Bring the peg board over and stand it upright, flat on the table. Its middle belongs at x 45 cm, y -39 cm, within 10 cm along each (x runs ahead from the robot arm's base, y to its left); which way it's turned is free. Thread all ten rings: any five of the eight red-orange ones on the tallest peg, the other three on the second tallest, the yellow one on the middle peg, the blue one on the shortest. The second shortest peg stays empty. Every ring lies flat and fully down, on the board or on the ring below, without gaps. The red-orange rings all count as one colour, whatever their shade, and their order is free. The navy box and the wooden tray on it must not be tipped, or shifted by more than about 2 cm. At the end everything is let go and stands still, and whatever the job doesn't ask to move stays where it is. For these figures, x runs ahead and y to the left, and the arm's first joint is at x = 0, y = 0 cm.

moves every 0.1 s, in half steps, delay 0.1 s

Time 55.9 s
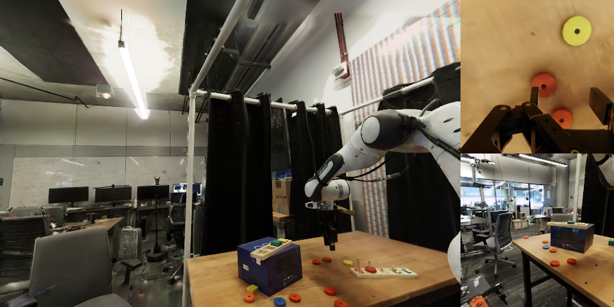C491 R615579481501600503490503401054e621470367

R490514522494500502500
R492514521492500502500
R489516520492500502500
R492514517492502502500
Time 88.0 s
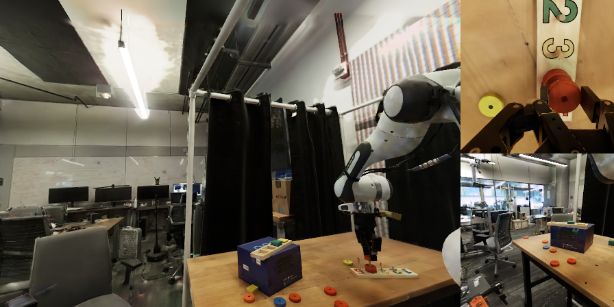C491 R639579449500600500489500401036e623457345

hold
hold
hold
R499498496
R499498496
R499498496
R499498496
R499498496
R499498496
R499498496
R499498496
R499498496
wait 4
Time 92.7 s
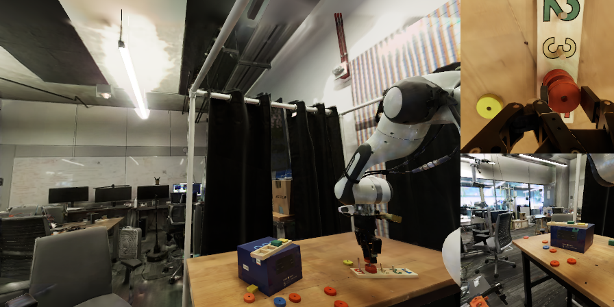C491 R638581449499600500489500401036e624457346

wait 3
R501506502
R501512504
R501516502
R501516502
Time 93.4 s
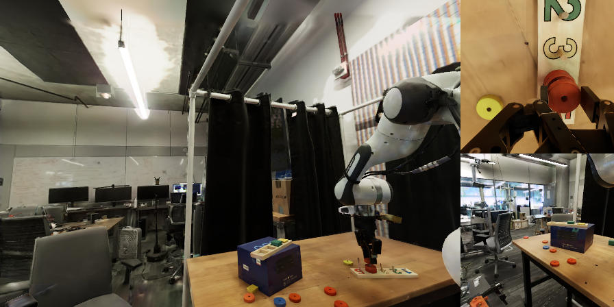C491 R638582449499600500489500401036e624458347

R500514500
R500510500
R500506500
hold
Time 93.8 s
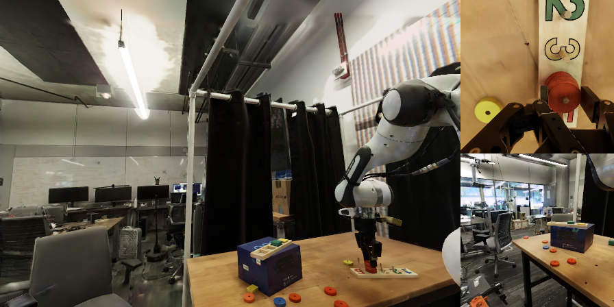C491 R638584449499600500489500401036e624458348

R502502499499500498518
R502502499499500498518
R500502500499500498518
R500500500499500498512
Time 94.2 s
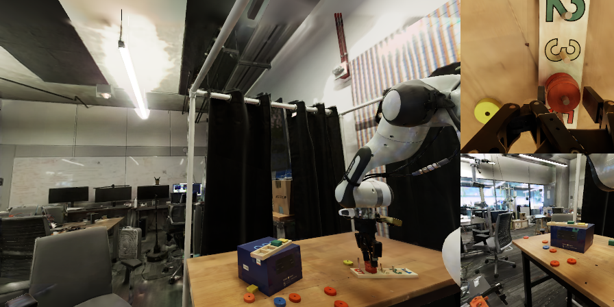C491 R638584449499600500489500401045e624458348

hold
hold
hold
hold
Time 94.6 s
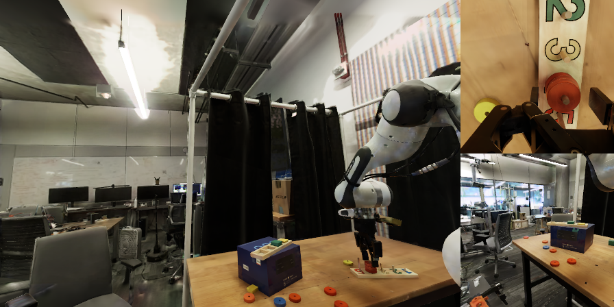C491 R638585449500600499489499401054e624458348

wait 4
R500488500
R498476501
R483454492
R470434482
R444432464
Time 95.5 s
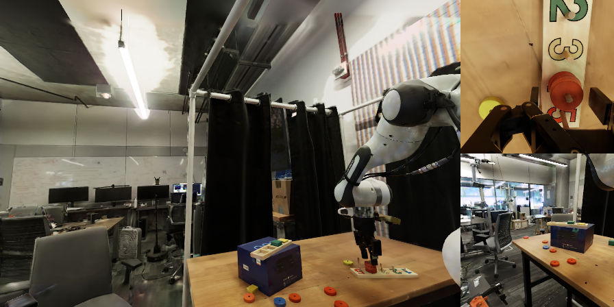C491 R638583450500600501489501401054e624458347

R423438451
R415454444
R408476435
R407492431
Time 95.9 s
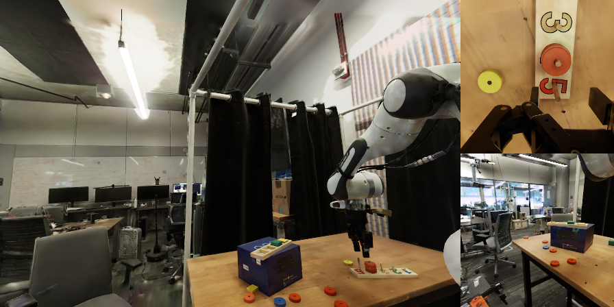C491 R627575448502600501490501401054e619455341

R408500429
R407506431
R408508435
R407510439
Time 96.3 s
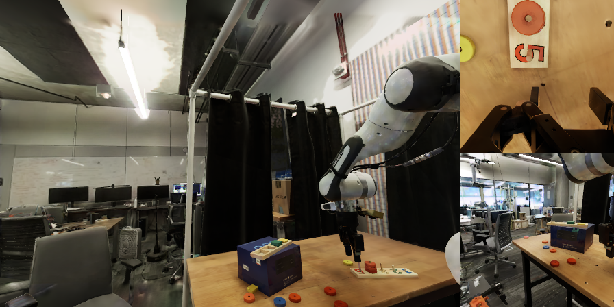C491 R614576440501600499490499400054e616453336

R434504452
R434506452
R432506453
R423508450
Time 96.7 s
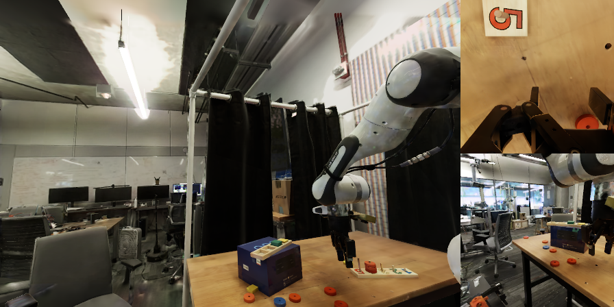C491 R604579435501600499490499401054e613453333

R438506458
R442504458
R450502463
R452502464
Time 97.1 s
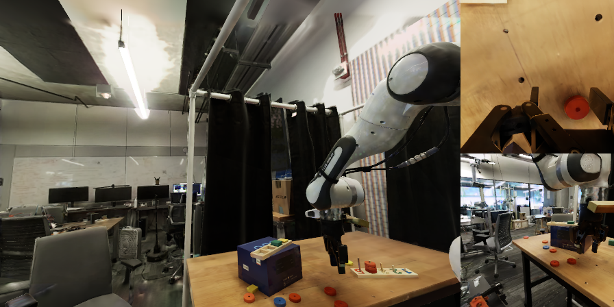C491 R595580431501600499490499400054e611452332

R456500465
R462500469
R469498473
R474498476
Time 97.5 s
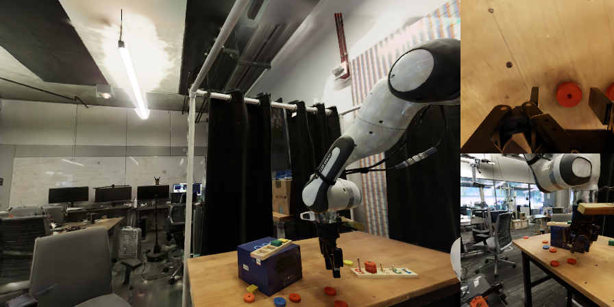C491 R589582428501600499490499400054e610452331

R477496478
R479496477
R477496478
R479496477
